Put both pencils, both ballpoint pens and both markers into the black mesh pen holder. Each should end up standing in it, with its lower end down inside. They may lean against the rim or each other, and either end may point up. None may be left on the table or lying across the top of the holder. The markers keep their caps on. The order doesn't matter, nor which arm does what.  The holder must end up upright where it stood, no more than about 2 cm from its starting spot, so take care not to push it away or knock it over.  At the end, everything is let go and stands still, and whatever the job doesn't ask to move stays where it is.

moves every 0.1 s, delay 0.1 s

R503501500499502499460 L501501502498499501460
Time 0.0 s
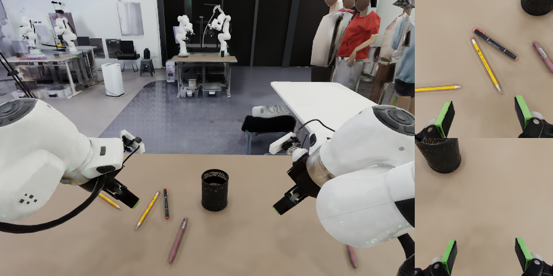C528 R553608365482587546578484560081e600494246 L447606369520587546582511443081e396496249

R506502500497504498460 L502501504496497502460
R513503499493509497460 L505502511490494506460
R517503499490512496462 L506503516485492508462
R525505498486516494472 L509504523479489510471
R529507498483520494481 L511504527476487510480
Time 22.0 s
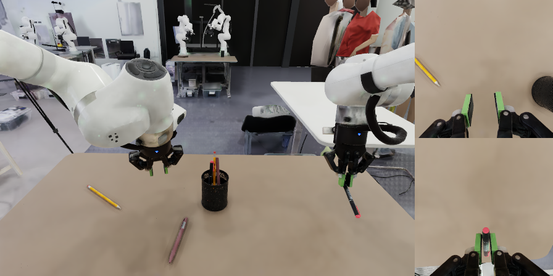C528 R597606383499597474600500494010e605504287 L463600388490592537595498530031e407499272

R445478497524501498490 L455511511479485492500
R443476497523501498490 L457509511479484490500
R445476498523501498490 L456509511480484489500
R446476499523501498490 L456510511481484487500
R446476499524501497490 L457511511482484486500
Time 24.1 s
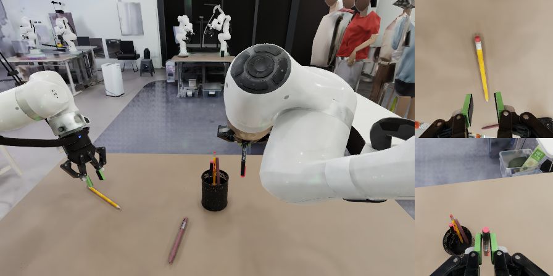C528 R524572383510569572599498488010e581497245 L413619397534591475558501582031e390516303

R482499517 L501520501
R475498524 L501523501
R471503528 L501520501
R472509526 L501516501
R479523517 L500510501
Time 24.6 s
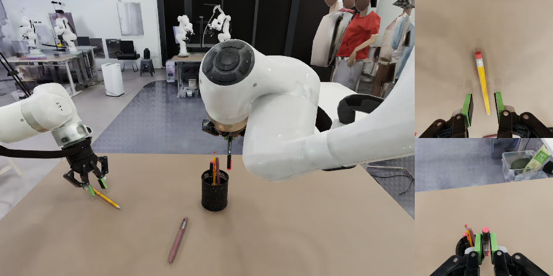C528 R515573391510569572599498489010e585497260 L413628397534590475558501582031e390517305

R485532510 L501507501
R493542498 L500503501
R496542492
R501541493
R501537496
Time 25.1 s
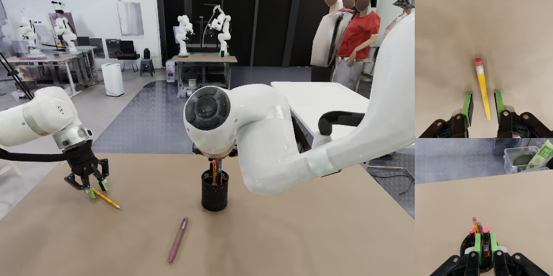C528 R510591393510569572599498488010e594502284 L413630397534590475558501582031e390518306

R500527497
R499523495
R499515497
R499509499
R499504500
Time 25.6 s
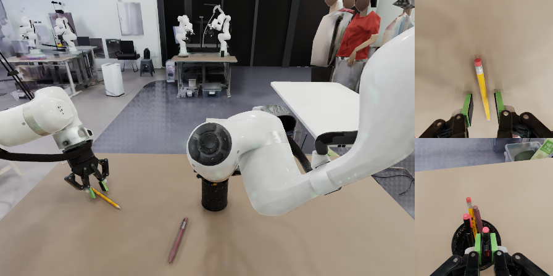C528 R510603391510569572599498488010e594505289 L413630397534591475558501582031e390518306

R499502500
hold
hold
hold
hold
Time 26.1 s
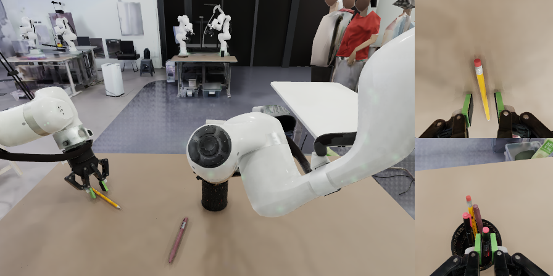C528 R510604391510569572599498488010e594505289 L413630397534591475558500582031e390518306

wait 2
R500500500500500500521 L500500500500500500469
R500500500500500500521 L500500500500500500469
R500496496500500500520 L500499500500500500472
R499492492500500500512 L500499500500500500481
R502482480499500500500 L500499500500500500490
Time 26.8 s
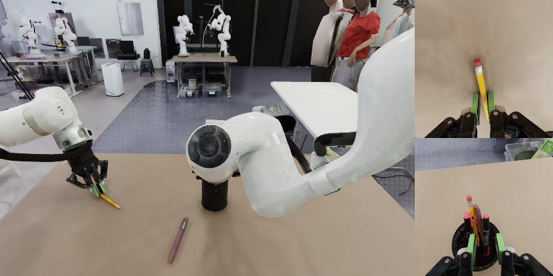C528 R510603390510569572599498488031e592504283 L413630398534591475558500582007e390518306

R506476471 L500499499500500500494
R518472466497500500500 L501494500500500500494
R525478467495501500500 L501488499500501500494
R521485480497501501500 L501490499
R530489483496501501500 L505481498502503503494
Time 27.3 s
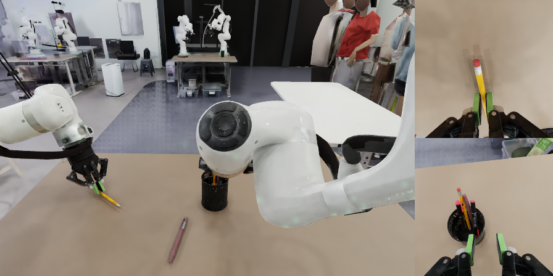C528 R516591377510571570599498487031e585497257 L414628398534591475558500581007e390517304

R548493483492502501500 L510472498504505505494
R564490483490502503500 L522459495508510510494
R560491481491502502500 L528459492511513514494
R550498485492501502500 L534469491514514515494
R543497491494501502500 L534474492516515514494
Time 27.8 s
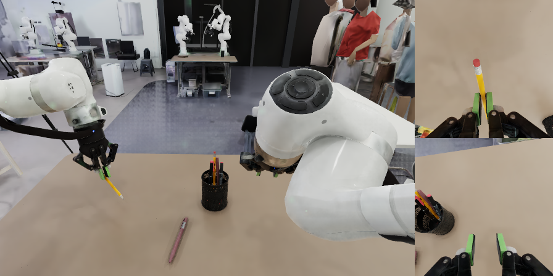C528 R544587369511581558599498483031e586497234 L426609396514598486573500568006e397508293

R526498493497500501500 L532477492517516513494
R517498494498500500500 L532477493518516512494
R506499497 L534477493519515511494
R503499499 L533477493519515510494
L534477493519515509494
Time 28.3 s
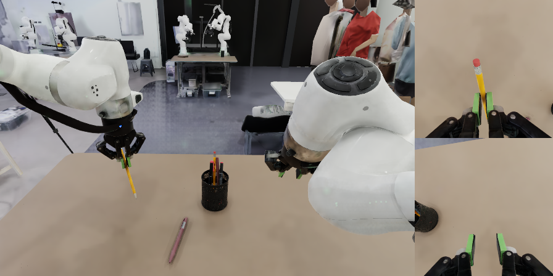C528 R551587367511583555599499483031e590497230 L442598393495599513589498546006e404501277

L535477494520516508494
L535476494521516506494
L534477493521516504494
L534476493521515503494
L535476493522515502494
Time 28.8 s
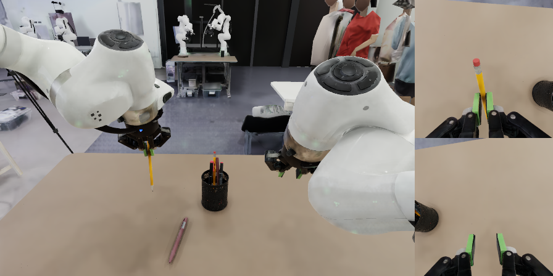C528 R551586367511583555599499483031e590497230 L463583391495585553599497514006e405497262

L536476493521515501494
L534477494521516500494
L528481496517513499494
L524485495514510498494
L515490497509507499494
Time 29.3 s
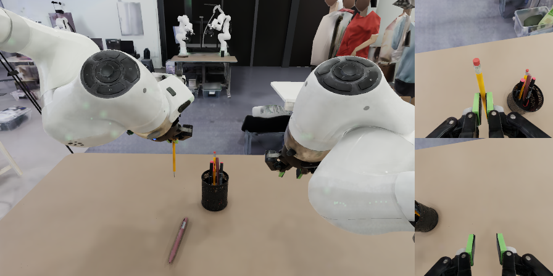C528 R552586367511583555599499483031e590497230 L479572388512564576599496488006e405496255

L510492498507505499494
L503498499503502500494
L502499499
hold
hold
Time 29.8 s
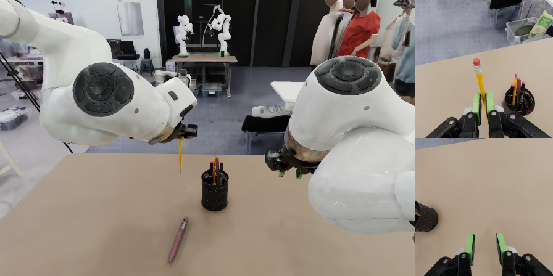C528 R552586367511583555599499483031e590497230 L482570388515559579599497484006e406496255

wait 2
L505500502
L510500504
L524498512
L534498517
L540502520
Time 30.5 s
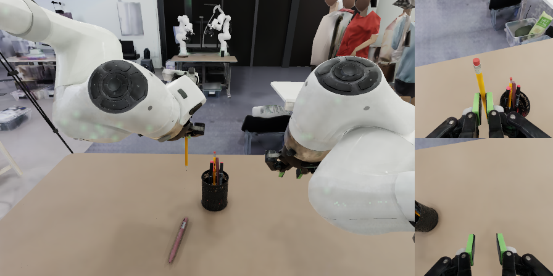C528 R552586367511583555599499483031e590497230 L488569390515559579599497484006e407497259

L539508518
L529520512
L522529507
L509541499
L503546495
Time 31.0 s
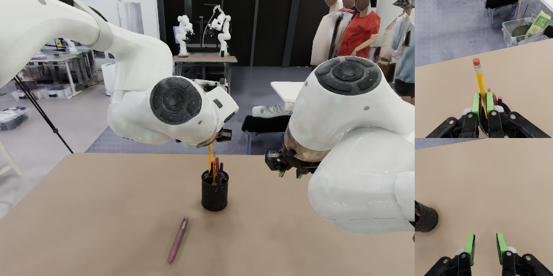C528 R552586367511583555599499483031e590497230 L503579396515559579599497484006e411501276

L499543493
L499538494
L500527496
L499524496
L500515498
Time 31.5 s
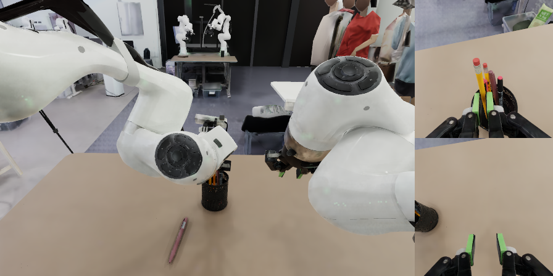C528 R552586367511583555599499483031e590497230 L502598393515559579599497484006e413504283

L500510499
L501504500
L500502500
hold
hold
